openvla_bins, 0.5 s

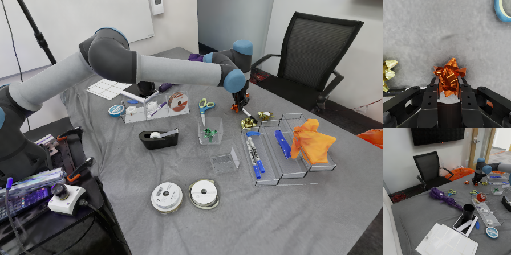R 228 -104 964, 11 72 69, -32 -63 71, 23. Camera 613, -6 -74 -67

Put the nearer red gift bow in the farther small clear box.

127 112 112 128 128 128 0
